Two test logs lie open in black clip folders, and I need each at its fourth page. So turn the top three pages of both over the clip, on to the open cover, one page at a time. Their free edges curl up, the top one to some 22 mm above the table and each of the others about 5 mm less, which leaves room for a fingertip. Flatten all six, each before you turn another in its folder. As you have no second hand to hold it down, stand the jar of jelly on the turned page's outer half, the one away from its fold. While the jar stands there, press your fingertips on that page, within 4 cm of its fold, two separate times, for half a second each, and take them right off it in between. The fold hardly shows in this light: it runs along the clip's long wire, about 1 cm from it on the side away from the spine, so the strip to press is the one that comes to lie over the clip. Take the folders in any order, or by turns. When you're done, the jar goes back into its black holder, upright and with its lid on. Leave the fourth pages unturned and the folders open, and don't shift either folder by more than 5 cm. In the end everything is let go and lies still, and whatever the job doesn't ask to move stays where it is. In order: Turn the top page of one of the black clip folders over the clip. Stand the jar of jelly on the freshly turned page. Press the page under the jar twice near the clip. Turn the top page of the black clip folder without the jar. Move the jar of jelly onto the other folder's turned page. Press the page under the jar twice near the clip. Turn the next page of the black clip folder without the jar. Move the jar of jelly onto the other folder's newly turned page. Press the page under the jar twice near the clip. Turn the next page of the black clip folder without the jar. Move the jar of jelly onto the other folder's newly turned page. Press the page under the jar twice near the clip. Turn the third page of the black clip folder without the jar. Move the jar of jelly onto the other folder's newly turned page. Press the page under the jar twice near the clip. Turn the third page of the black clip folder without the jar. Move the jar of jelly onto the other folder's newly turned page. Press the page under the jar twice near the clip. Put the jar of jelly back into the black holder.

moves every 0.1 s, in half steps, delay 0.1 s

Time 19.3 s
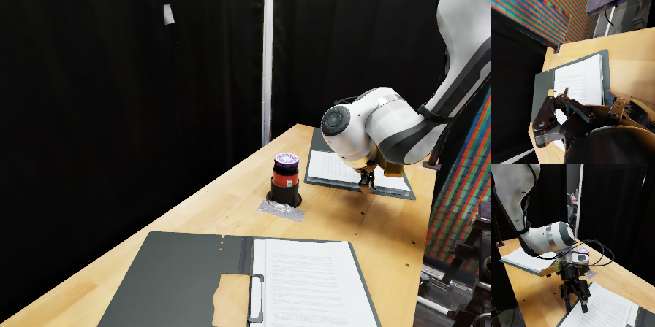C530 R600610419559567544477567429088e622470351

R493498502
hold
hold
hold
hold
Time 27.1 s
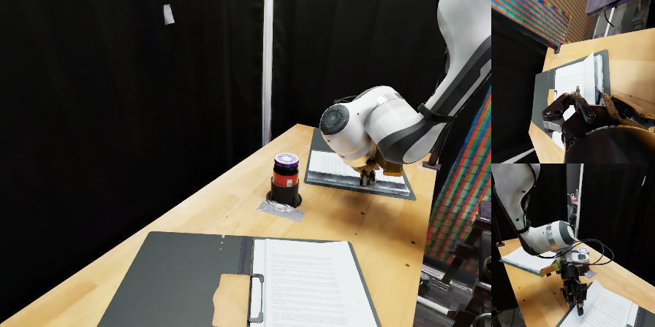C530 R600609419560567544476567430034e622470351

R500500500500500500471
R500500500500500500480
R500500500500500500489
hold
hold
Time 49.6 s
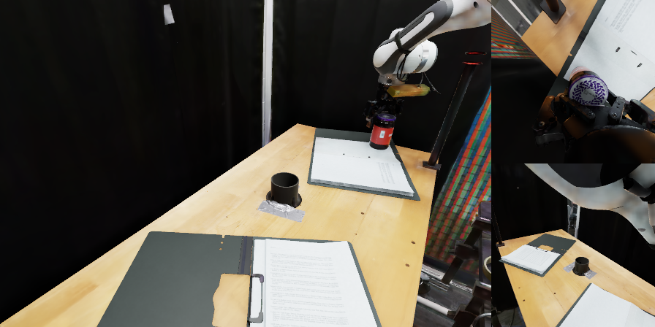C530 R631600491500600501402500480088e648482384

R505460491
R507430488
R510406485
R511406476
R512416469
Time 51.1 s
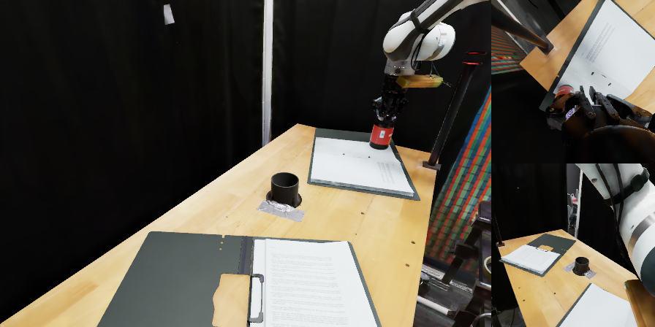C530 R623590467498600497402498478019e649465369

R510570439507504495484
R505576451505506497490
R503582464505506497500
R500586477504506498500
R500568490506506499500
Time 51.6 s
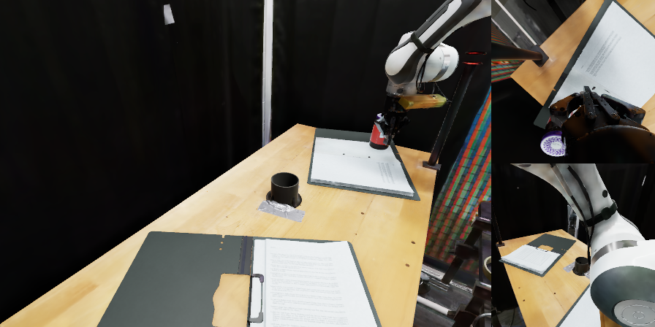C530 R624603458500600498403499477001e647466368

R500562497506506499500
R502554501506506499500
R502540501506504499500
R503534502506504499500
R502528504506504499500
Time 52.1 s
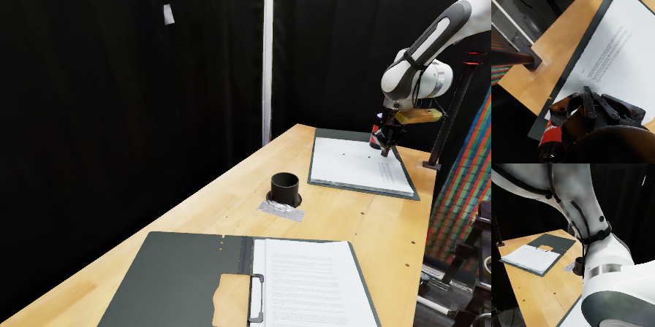C530 R624613456500600498402500479001e645470372

R501528506
R501530506
R501526506
R501528506
R501534506
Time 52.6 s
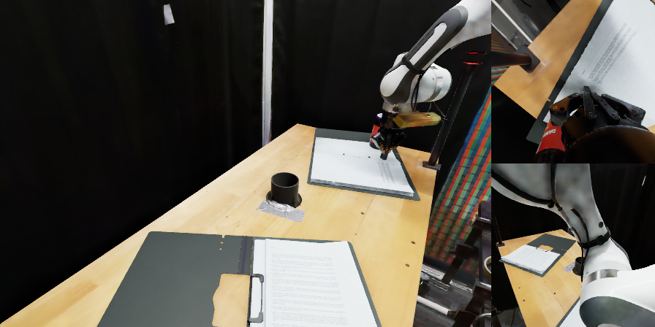C530 R624615456500600498402500479001e644471373

R501540506
R502544504
R502550504
R502550504
R503550502
R502550501
R502550501
R502550501
R502550501
R502550501
R502550501
R502550501
R502550501
R502532501
R502516501
R502488501
R502462501
R502448501
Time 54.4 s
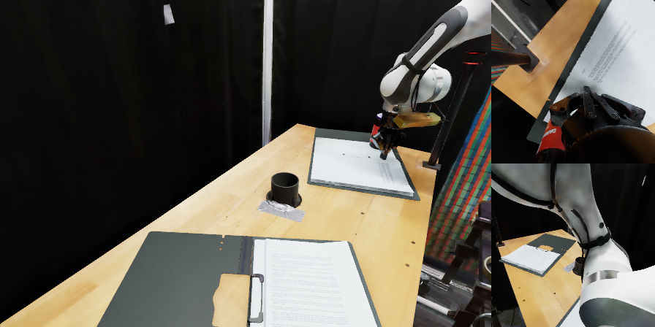C530 R624615457500600499402499480001e644471373

R504436498
R508464493
R510496490
R513526487
R514544485499500494500
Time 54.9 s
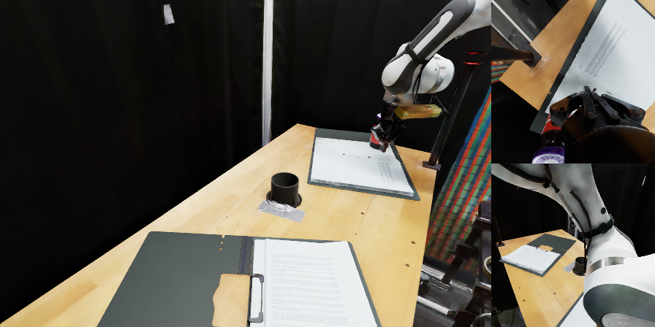C530 R623608458498600500402498480001e646468371

R512544491
R508538496
R504534501
R502532504
R502526507
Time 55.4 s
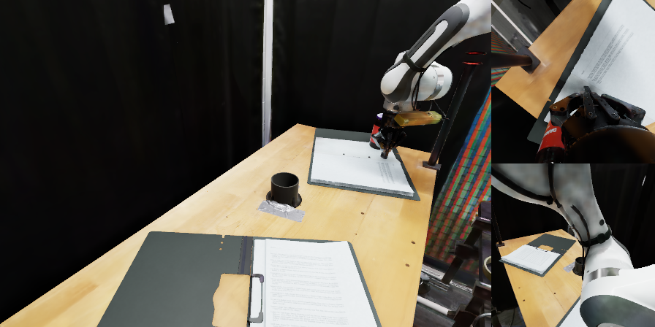C530 R624614456500600497402499480001e644471372

R501526508
R501530508
R501536508
R502542507
R501544506
R501544506
R502544504
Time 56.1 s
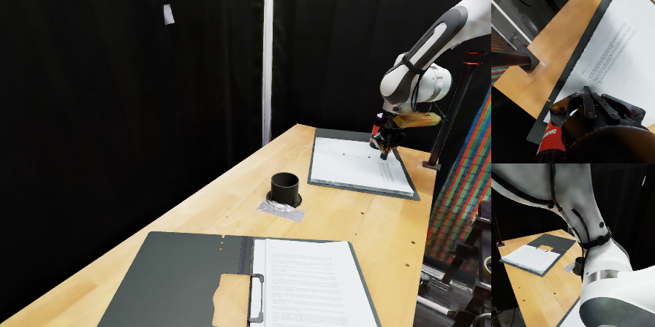C530 R624615456500600498402499480001e644471372

R502544504
R502544504
R502544504
R502544504
R502544504
R502544504
R502544504
R502544504
R502524504
R500504503
R489474491
R476444482502500501500
R460430466499502504500
R450422451496502505500
R447426438495506506500
R445436427493506505500
R446446423492508507514
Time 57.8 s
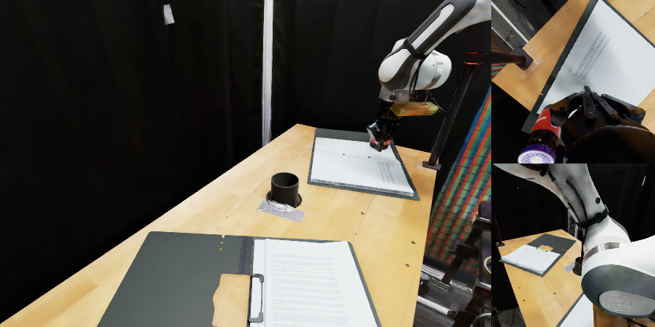C530 R615604453496600497403495478001e645466367

R446452420492508507505
R447460418491508508510
R447464415491508508500
R448472414490508510518
R448476411490508510512
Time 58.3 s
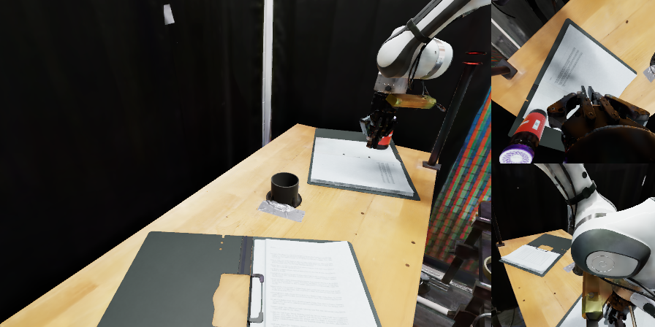C530 R602596442490599492403488479015e646461360

R451484411489508511524
R451490411489508511516
R452494409489508511529
R453496410489506511521
R456498410489506511525
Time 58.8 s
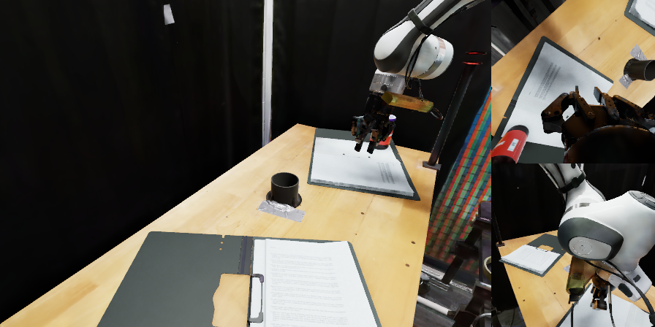C530 R589594428480597485404478482047e646458356

R456498410489504514516
R459498410489504514529
R463498410489504514521
R465500412490504513520
R468502411490502513512
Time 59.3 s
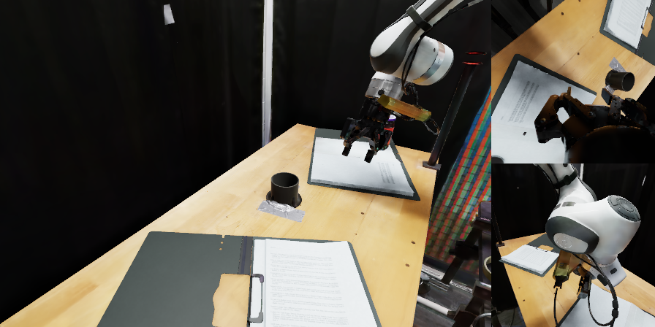C530 R578594413470593477407467487081e646457353

R469504410490502513500
R472504409490504513500
R475506409490504513500
R476506410491504511500
R478508412491504511500
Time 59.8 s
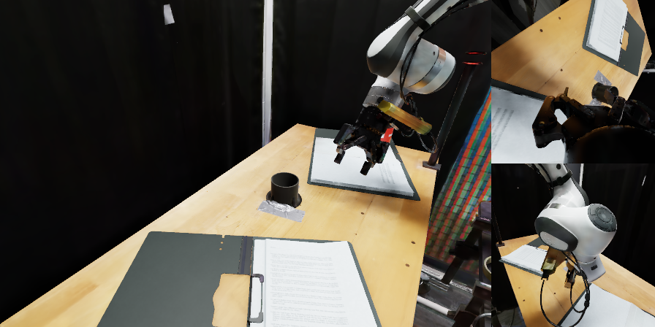C530 R567594397460586469411455491088e645456351

R479508410491504511500
R481510411493504509500
R483510411493504509500
R486512411494504508500
R489514410494504508500
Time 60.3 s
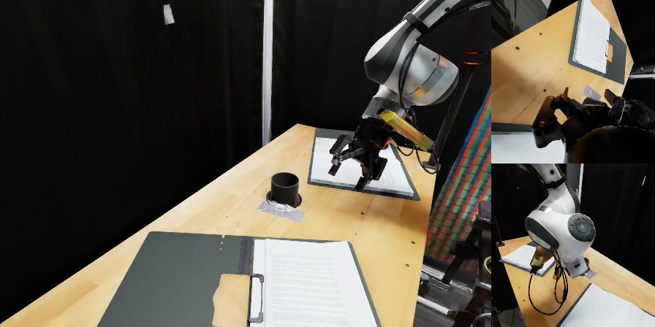C530 R558595381451578462416445496088e643456349

R493514411495504506500
R495516412495504506500
R498518412496504505500
R499520410498504503500
R502522410498504503500
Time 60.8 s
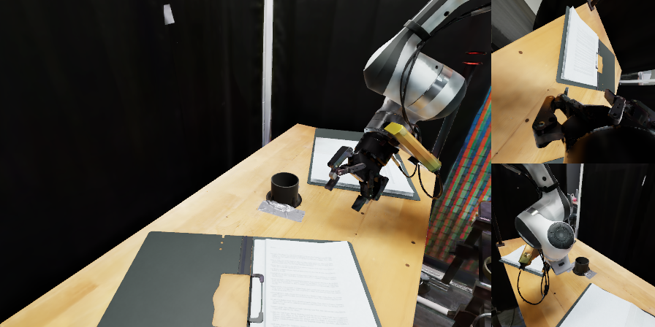C530 R551595364443570457422437501088e641456347

R503524411497504500500
R508526415498504499500
R509528423498504499500
R514528440
R517538455501502496500
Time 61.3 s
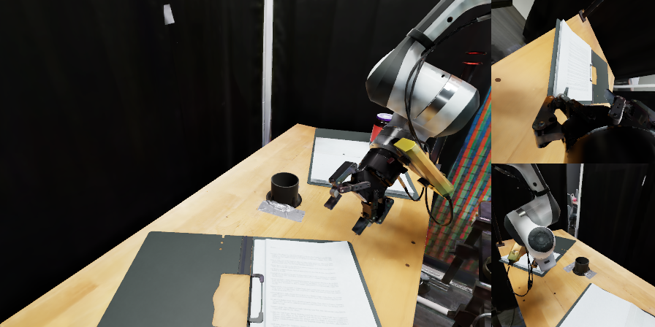C530 R546595347438564454427432505088e639456344

R520544468502502494500
R523548474502502494500
R523548477502502491500
R524544483502502491500
R524542488503502490500
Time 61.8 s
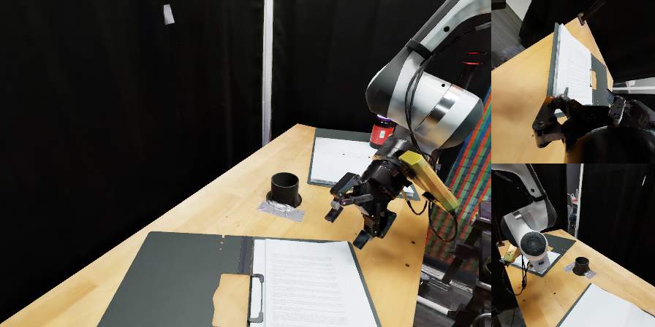C530 R544597341436561453428430506088e637457344

R522544494505502491500
R522546497505502491500
R521548499505502491500
R520546500503502490500
R519542502503502490500
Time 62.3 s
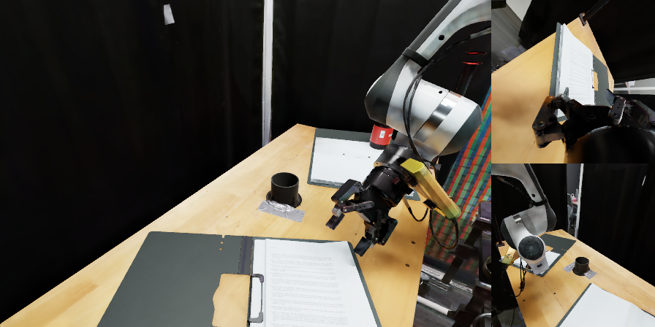C530 R545600339436561453429430507088e635458346

R520536503504502488500
R520532503506502489500
R520530503506502489500
R520528503505502491500
R518524499503502492500
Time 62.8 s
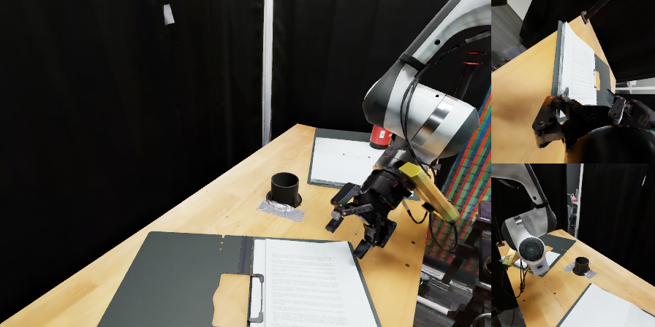C530 R545602339437562454428431506088e634459347

R514518501502500494500
R512510501
R506502502
R503498502
R503496500
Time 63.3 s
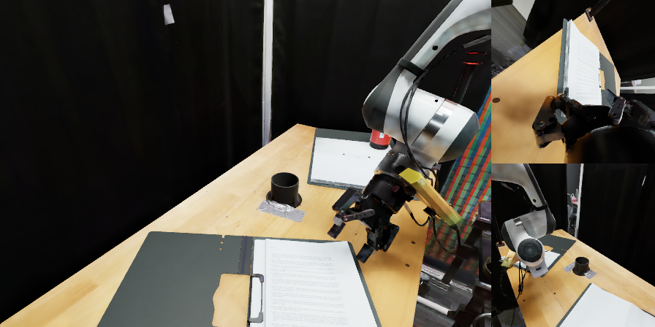C530 R547605339438565455426433506088e633460347

R503496500
R501496498
R501496498
R501496498
R503496500
R503496500
R503496500
R501496498
R501496498
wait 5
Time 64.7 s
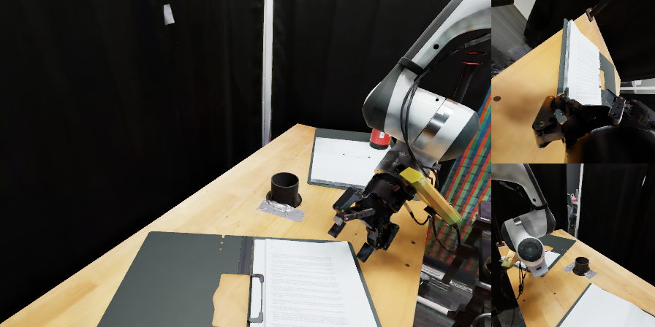C530 R547605340439565455426433505088e633460347

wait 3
R500504500
R500510500
R500514500
R500518500
R499524502
R499526502
R497530500
R496534502
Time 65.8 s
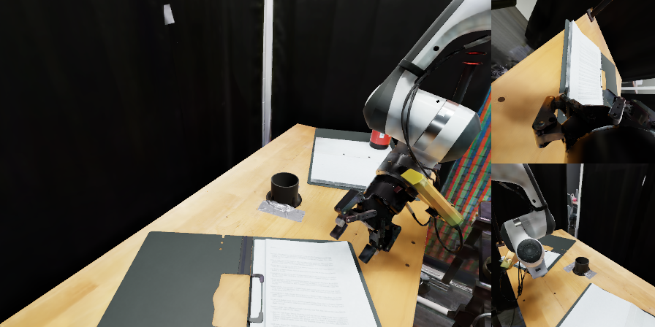C530 R548606339439565455425434506088e633460347

R493534502
R490534503
R486532505
R482532506
R481532508
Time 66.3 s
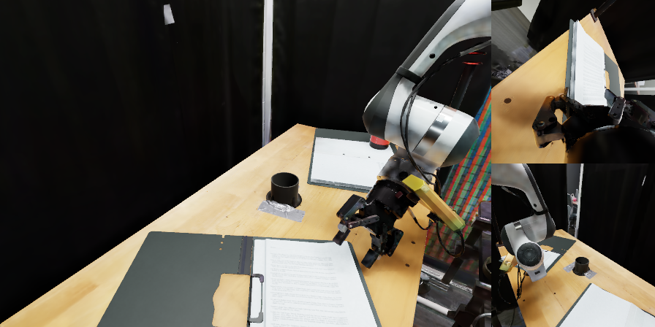C530 R550609339440566454424435505088e631462348

R481532508
R481532508
R481532505501504506500
R481532505501504506500
R481532505
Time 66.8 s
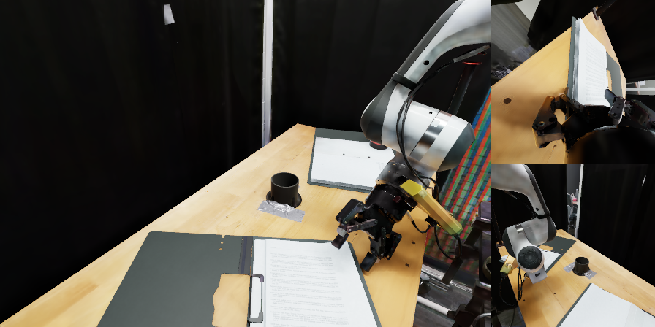C530 R550612339440566454424435505088e630463350

R482534506
R482538506
R483544505
R483548505
R500500500500500500500
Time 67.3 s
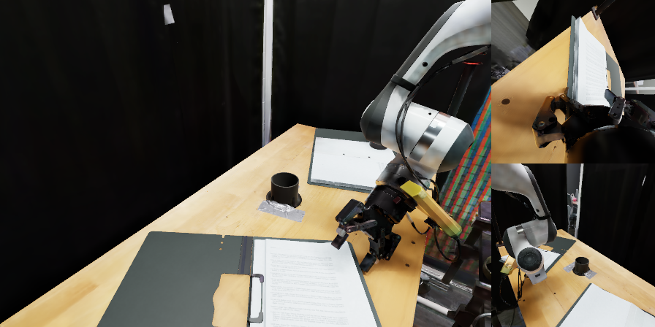C530 R550612339439565454425434506088e630464350

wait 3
R499492502
R496484502502502501500
R493478502
R492474504
R494480501
R497488500
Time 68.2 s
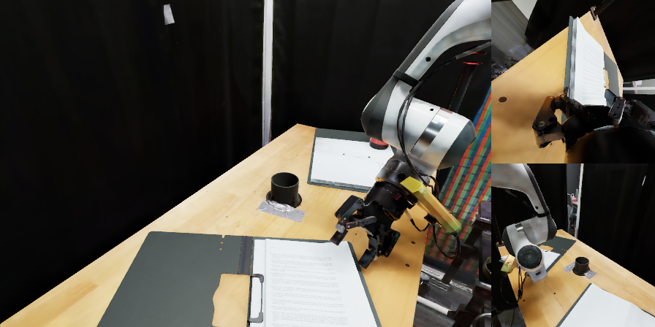C530 R549610340438565455426433505088e631462349

R500494497
hold
hold
hold
hold
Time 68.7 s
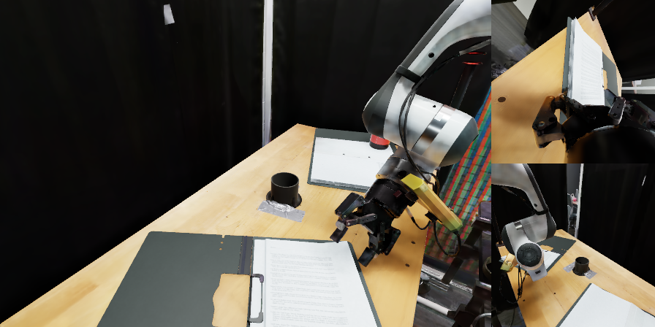C530 R549608339438565455426433506088e631461348

hold
R498500499500500500460
R500500500500500500460
R500500500500500500460
R499500502500500500460
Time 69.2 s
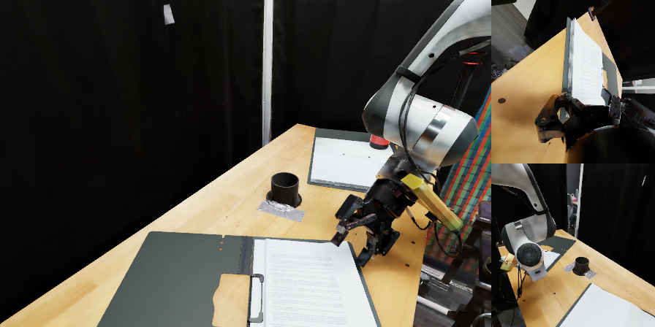C530 R549608339438565455426433506071e631461348

R499500502500500500460
R499502502500500500460
R500502503500500500460
R500502503500500500462
R500502503500500500471
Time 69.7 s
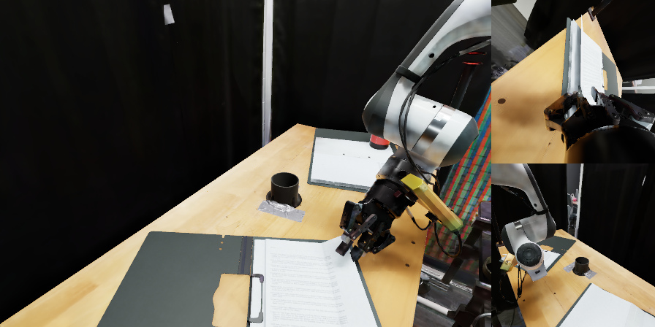C530 R549608339438565455426433506025e631461348

R500502503500500500480
R500502503500500500489
hold
hold
hold
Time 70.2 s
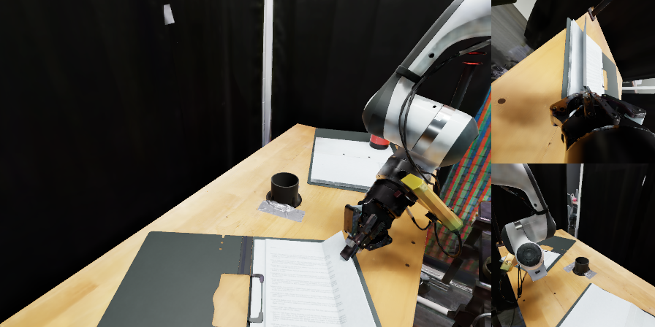C530 R549608339438565455426433506002e632461348

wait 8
R496488505500500497499
R495474509499500494499
R490458510499500492499
R486446512501500488499
R477438510501502486499
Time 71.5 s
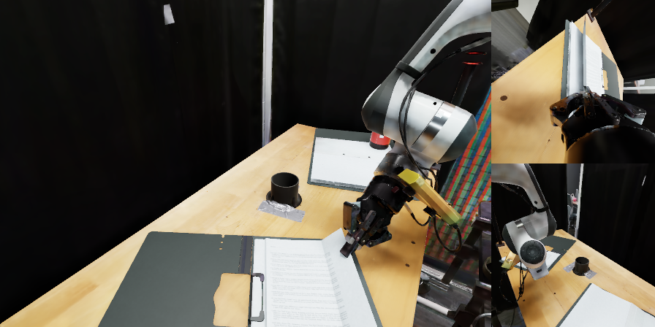C530 R549606340441566453424436507002e633460347

R472436506502502484499
R466434504502502481499
R460434502502502478499
R456436501501502476499
R452436500501502476499
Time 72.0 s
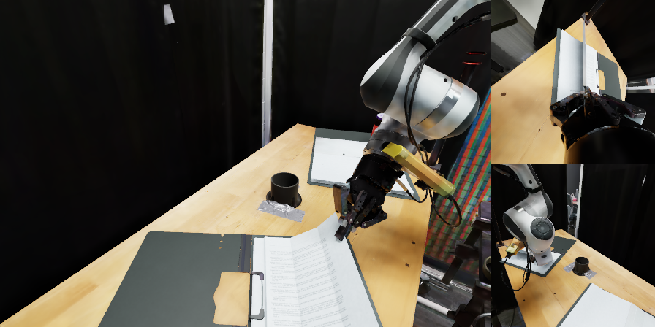C530 R544596342449572452416446507002e637456342

R449438501503502474499
R445440502501502473499
R439442503500502474499
R432442503498502473499
R425446502495502471499
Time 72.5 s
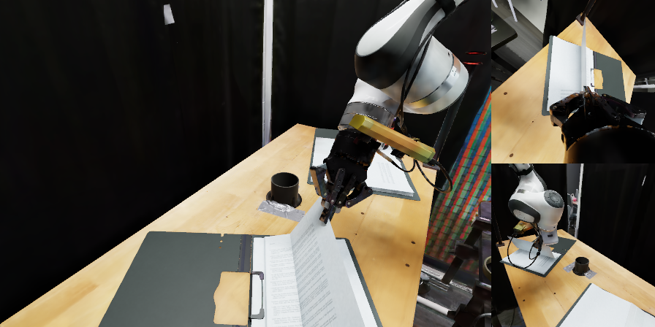C530 R535586342463580454408461507002e638454338

R418450504493502469499
R407464506495502468499
R401476506493500467499
R394490506493500467499
R388500507493500467499
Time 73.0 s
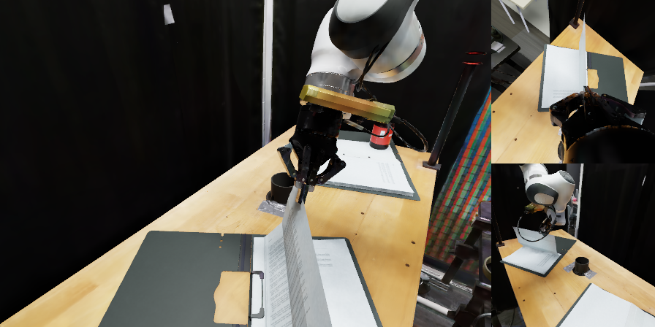C530 R522576343478586453402480508002e632458339

R385510507493500469499
R385518507494498472499
R387528505494498475499
R386534503494496478499
R393542500496496482499
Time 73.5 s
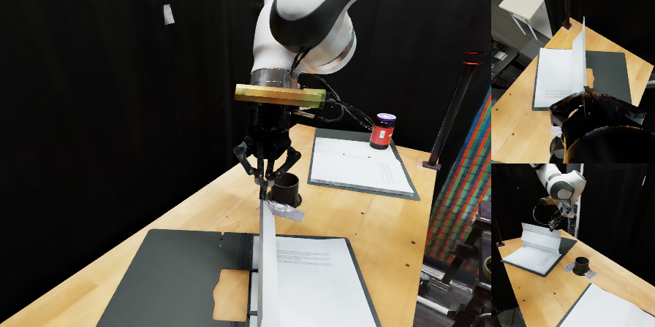C530 R505576346492587451401496510002e617472344

R399546500498496486499
R414546496499496492524
R428542495499494494524
R442536490500494497540
R448528485500494497538
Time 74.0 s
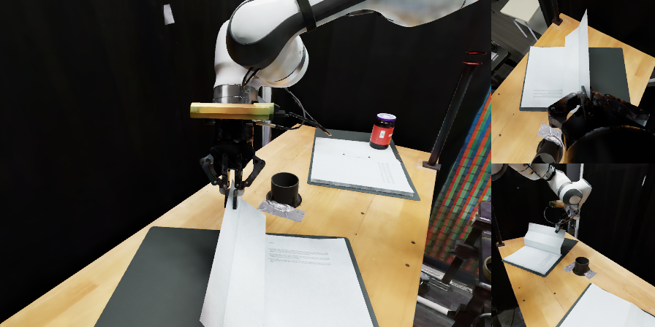C530 R492583348497587450401502511012e605491347

R461496492500494497538
R469468501500494497529
R478444516501492498531
R486430527501492498522
R510446536503488500516
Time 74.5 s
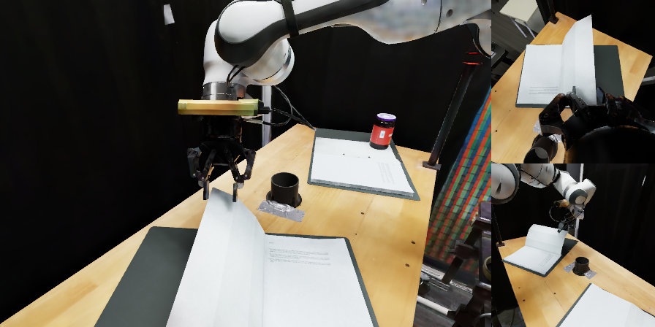C530 R486581353497587450401503511060e601502349

R534468541504484501507
R548488535504482501500
R565496531504478501500
R577494528504476501500
R582490526506476502500
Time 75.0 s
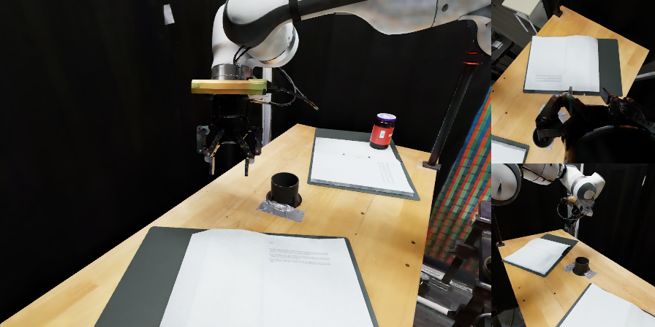C530 R491577367498588453400502508072e603502353

R585490528506476502500
R586490529508476503500
R585492528506476505500
R585494528506476505500
R586494529506476505500
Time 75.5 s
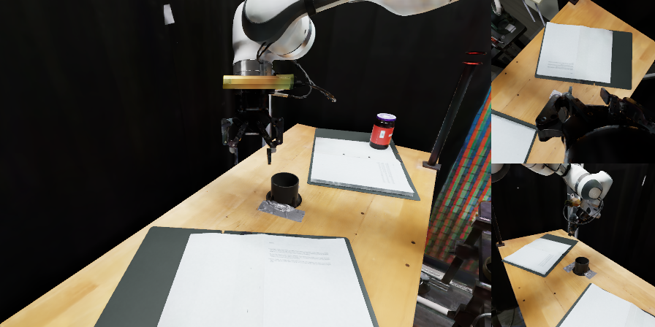C530 R504577378501590457400501499072e609491355

R583496527506478505500
R583494530506478505517
R583494530506478505517
R579494529506478505514
R581494530505478507505
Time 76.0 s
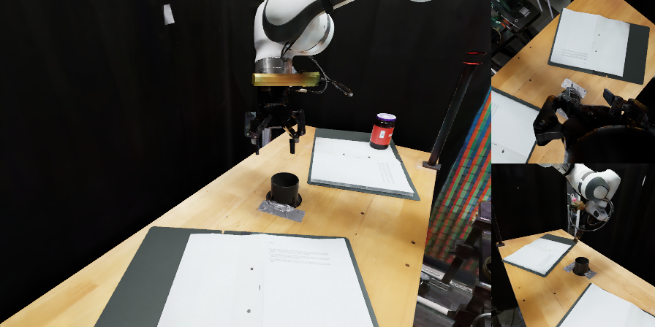C530 R517578389503592460400500492083e614483357

R579494532505478507500
R578494530505478507500
R577494532505478507500
R575492534507476508500
R574492532508478506500
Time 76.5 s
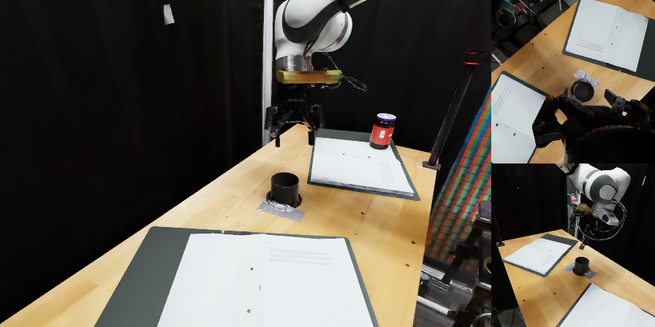C530 R532578402505593465402499483088e621476358

R574492532508478506500
R573494534505478507500
R571494533505478507500
R571494535505478507500
R570494537505478507500
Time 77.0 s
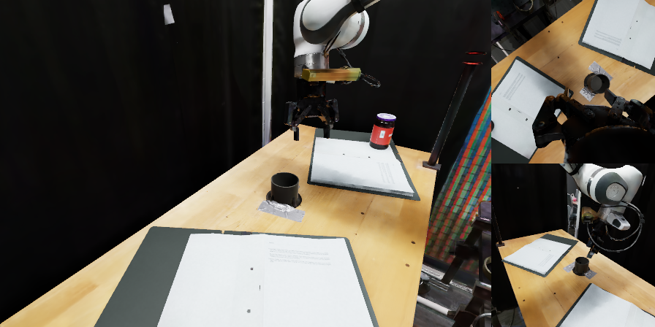C530 R546579413506595470403498475088e626472360

R568494536505478507500
R568494536507478508500
R568494536507476508500
R567494535507478508500
R566492536505478507500
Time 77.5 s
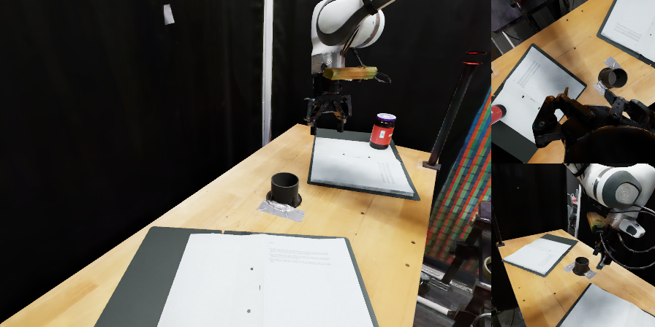C530 R560580425506596474406497467088e631469361

R567492537505478507500
R564494538505478507500
R563494539507478508500
R565494541508476506500
R562494538508476506500
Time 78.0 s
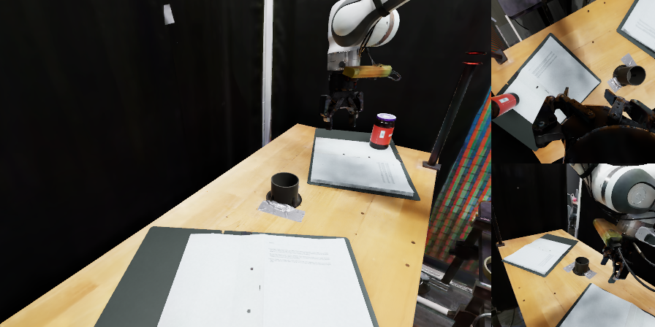C530 R574580437506598479409497459088e636468363

R562494538506478505500
R562494541505478507500
R559494541505478507500
R561494542507478508500
R561494545507476508500
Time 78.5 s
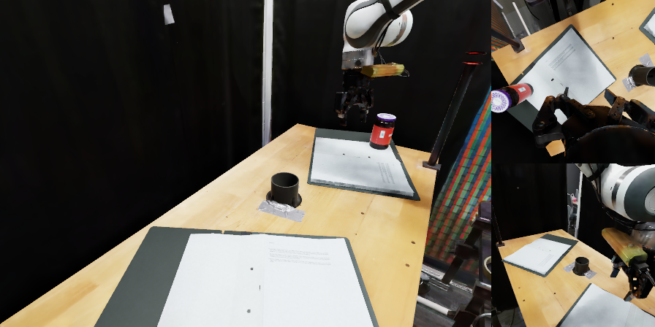C530 R588581448506598483413497452088e640467365

R558494543506478505500
R558494543506478505500
R558496546506478505500
R555498546508476506500
R556500549508476506500
